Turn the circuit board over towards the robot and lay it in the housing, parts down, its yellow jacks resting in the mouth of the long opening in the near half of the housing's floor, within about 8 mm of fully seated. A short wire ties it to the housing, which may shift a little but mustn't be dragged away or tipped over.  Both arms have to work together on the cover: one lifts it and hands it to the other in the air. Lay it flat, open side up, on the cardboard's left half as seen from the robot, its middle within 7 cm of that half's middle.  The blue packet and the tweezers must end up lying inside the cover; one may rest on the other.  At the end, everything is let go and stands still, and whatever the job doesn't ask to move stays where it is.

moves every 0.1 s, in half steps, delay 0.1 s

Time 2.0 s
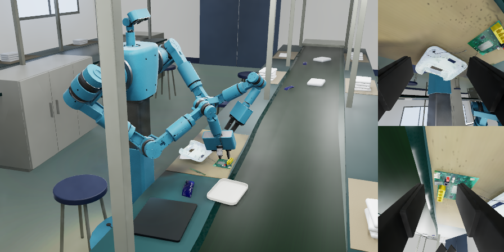C520 R546705697526586545407509535035e461672642 L552692748446582484523497403061e529663776

R533508556524514513500 L502506512
R515504531513508506500 L501504508
R502498510 L500504506
R497500503 L499502503
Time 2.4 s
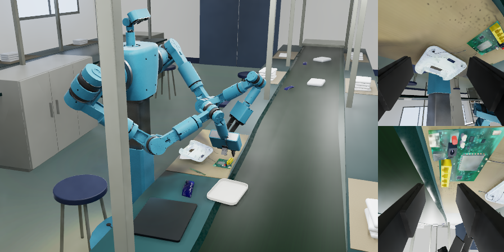C520 R551706703525582552409501542035e465669641 L552693748446583484524497403061e530663779

R498500505
R498500505e505496496
Re504496494
hold
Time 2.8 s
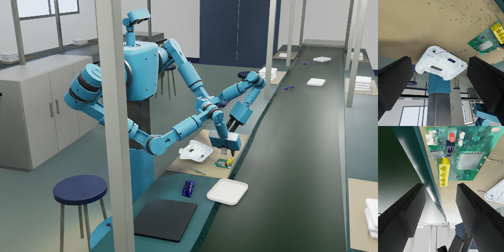C520 R550707703524582552409500542035e465669641 L552693749445582485524498403061e530663779

hold
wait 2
R503512508
R504522518
R506534523
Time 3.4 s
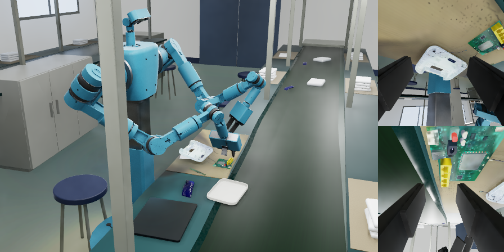C520 R552708705525582552409501542035e465668640 L552693749445582485524498403061e530663779

R506540528e510490488
R507540525e512488487
R509540520
R509530518
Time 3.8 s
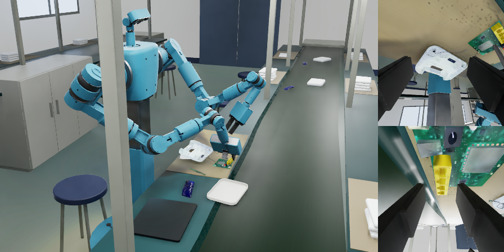C520 R553717710525582552409501542035e466667640 L552693749445582485524498403061e530663779

R505522515
R502512506501500502465e514488480
R501502502501500502465e513488472
R502502495499500498478
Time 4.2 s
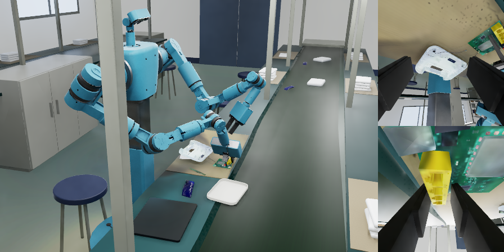C520 R554720713524582553409499542016e468665640 L552693749445582485524498403061e530663779

R501502497499500498485
R499500498500500500485
R500500500500500500485
hold
R496486501500498494490
R491472503502494487490
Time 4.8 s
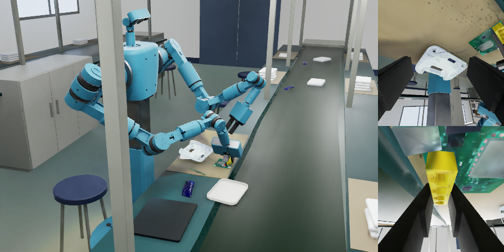C520 R554718713526581553409502541016e468666637 L552693749445582485524498403061e530664780

R485462505503488478490
R481456507502486470490e478524440 Le514502533
R471456508504482463490e469530431 L496496495496498508490e518500538
R466462506501478457490 L491492493491494516490
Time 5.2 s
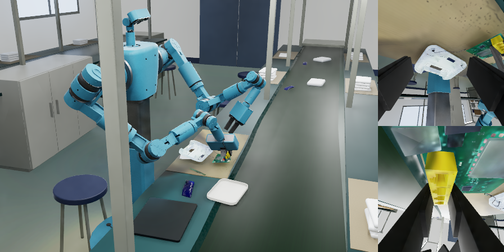C520 R550709715537572558408522532016e461671629 L551693749443581484524497403056e532664783

R462466505503478454490 L489486481485488524495
R457468511504476452490 L486484473482486532500e515494524
R455470512505476449490 L485480471479484535500e516496533
R455470512505476449490 L485480476479484537500
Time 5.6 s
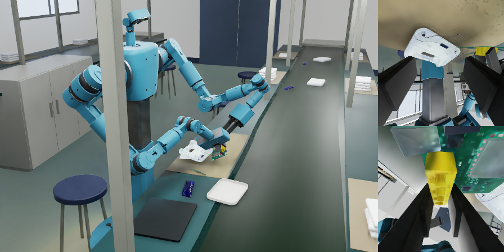C520 R542700718550553568418555517016e450679618 L548690743429563468534491407053e533663785

R455472512504476452490 L483478472478484540500
R455472510504476452490 L485476469478484540500
R454478508503476450490 L485476471479484537500e496512525
R454484508503476450490 L485476471478482538500e492520526
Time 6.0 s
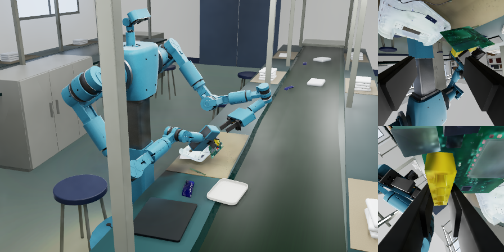C520 R532692721553530579445583505016e441682608 L544685736420533451548486413052e532664787

R454488508504476452490 L485480476480484539500
R455490506504476452490 L483478472482484538500
R455494504503476450490 L478480470484486531500
R456494503503476448490 L472484470487490524500
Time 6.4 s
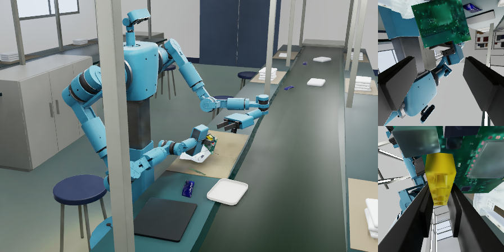C520 R522688724544507590479598503016e443678597 L540681731421504439560488421052e528668787

R459494504502476453490 L468488469493494515500e461534497
R460496506501478455490 L464490464496496508500e458534496
R466496506502482463490 L461494469
R476494504502486471490e526482501 L462494471
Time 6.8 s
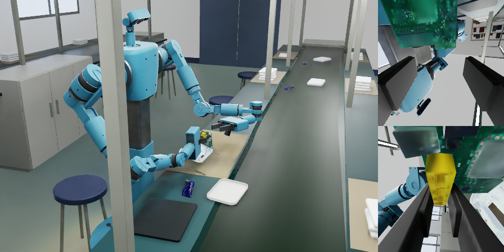C520 R513687725529493596512599504016e449671593 L532680723423496437563489423052e519675784

R488500502500494487490 L470494477
R496502501 L478494480e483516511
L490494491e496512518
L496498501
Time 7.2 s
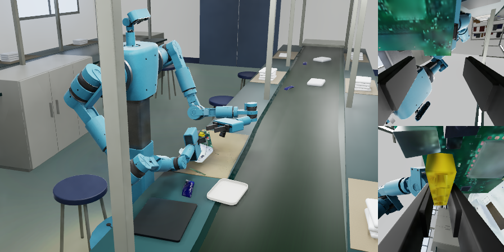C520 R512687725525491596519598504016e452670593 L526679718423496437563489424052e514678782

L501496502
L501494504
L501496502
hold
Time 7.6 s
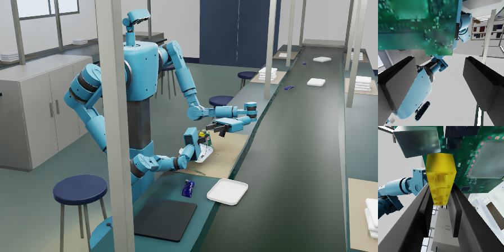C520 R512687725525491596519598504016e452670593 L526679719423496437563489423052e513678783

hold
hold
L494500496501502502500
L488500491
L483498487
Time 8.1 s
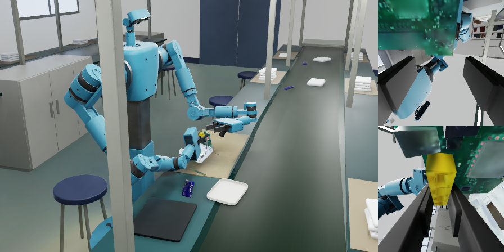C520 R512687725525491596519598504016e452670593 L525679718422496437563490423052e513678783

L479500484500504500500e491510512
L479500482e495512517
L479504488
L484502491
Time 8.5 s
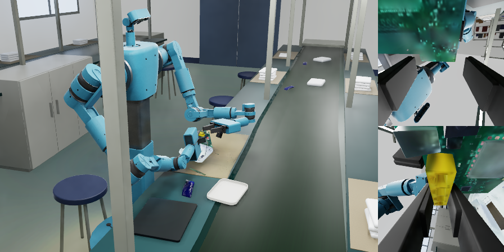C520 R512687725525491596519598504016e452670593 L521679715421496438562490422052e512680784

L491502493
L496502495501500502460e506506523
L497500499501500502460e509506531
L499504503500500500460
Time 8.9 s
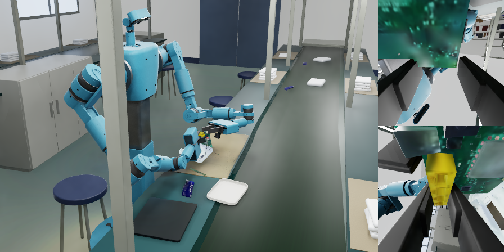C520 R512687725525491596518598504016e452670593 L520679713421495439562491422030e511681785

L500502500500500500471
L500500500500500500471
L500498500500500500471
R499500498500500500519
R499500498500500500519
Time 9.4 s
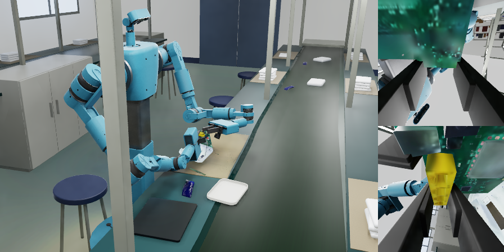C520 R512687725525491596518598504021e451670592 L520679714421495439562491422030e511681787

R495500481500500500513
R490502461 Le510502522
R485498442 Le511502526
R483492430499502503500 L499504503
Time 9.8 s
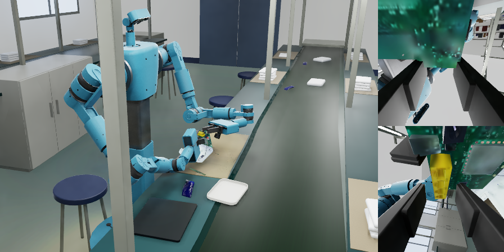C520 R510686718526491596518598505034e448668586 L520679714421495438562491422030e512681788

R489492428493508511528 L492504501500508489490
R491494429490514519528 L484508504501514480490
R498498437484522527516 L479512506503520473490e531486514
R501504451479526535500 L471516508505524466490e534484513
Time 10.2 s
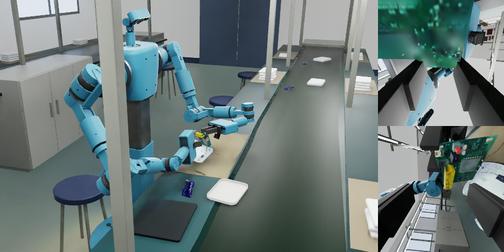C520 R508686703536504593505600494061e438667575 L516681714416506447552485416030e515680788

R503504456480528539500 L468520512505528460490
R505506460478530540500 L465522510504532458490
R508506463478532540500 L465526510504532458490
R503508467479532542500 L464528513504532458490
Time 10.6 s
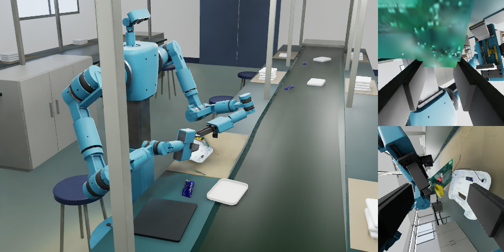C520 R510688694550533580471593479061e427673575 L510686717413535466526476407030e520676787

R505504466478532540500 L465532515504532458490e524486506
R506502468479530537500 L466534517504532458490e524488508
R506502468478530538500 L468540524506532457490
R507502468478530538500 L470540522505532460490
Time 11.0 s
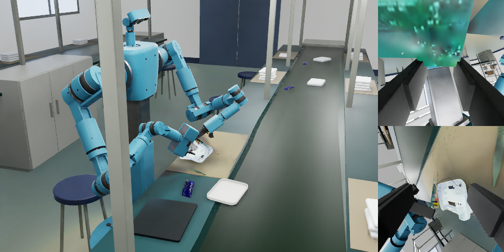C520 R510692686552563557437574476061e433677586 L505693720424564487496476403030e523674785

R505502466478528538500e586486562 L470544524504534458490
R505506460478528538500e581484564 L471546525507534459490
R495512451478530540500 L469544526505530466490e506500504
R488518436478530540500 L467540527502526471490e501506508
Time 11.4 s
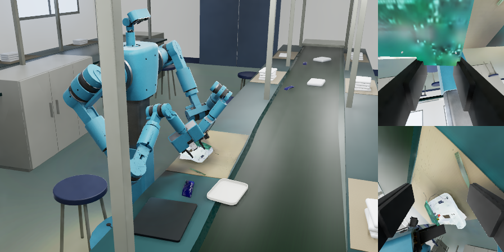C520 R510694676540586533414547482062e449673596 L501701724447584504468485406030e523674783

R477526423478530540500 L468536531503520480490
R469532409476530540500e515498524 L467530527502514489490
R467532410478528538500e502508523 L472522523503508497490
R468532418481528535500 L475516520e473522508
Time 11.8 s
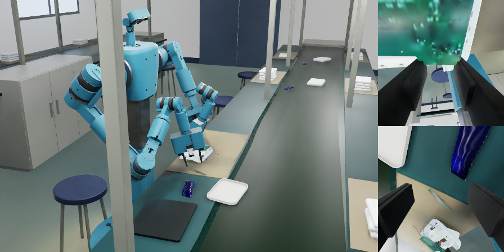C520 R504701657516598510401516498062e456670600 L497706728458590509459490409030e521676783

R472528429485522529500 L481512513e471522502
R480522444487518524500 L482508504
R488512468491510512500 L487506505
R497502492e496506506 L488506507
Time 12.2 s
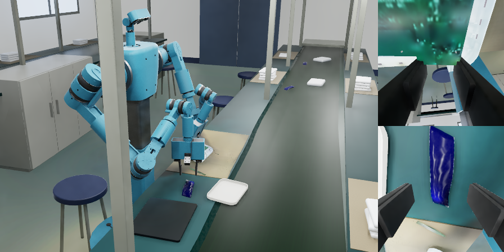C520 R499706645500600500401500511062e456670600 L496707730458590510460491409030e517678784

Re496506506 L488506507
L493504505
L496502501
hold
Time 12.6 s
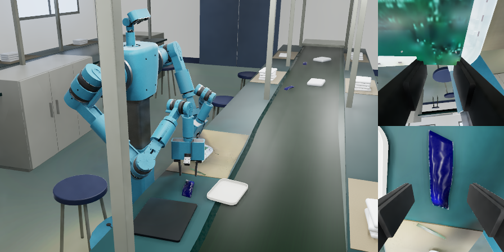C520 R499705645500600499401500511062e456670601 L495708730457590511458491410030e517678784

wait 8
L495502504
L492502507
L493502509499500498490
L493504509
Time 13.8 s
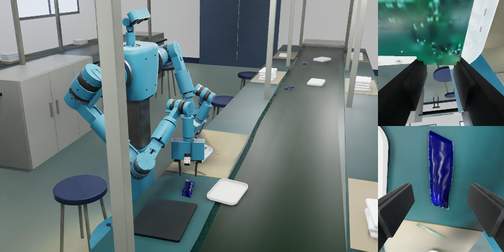C520 R499705645500600499401500511062e456670601 L494708731457590510458490410030e517679785

L494504506501500497490e482512498
L496502506e481510494
L494500502
hold
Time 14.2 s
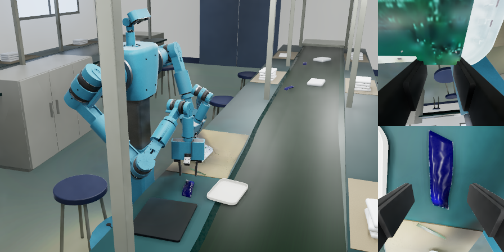C520 R499705645500600499401500511062e456670601 L493709733459590511458492410030e514681785

L500500500500498500514
L500500500500498500510
L499500503500500500507
L498502501
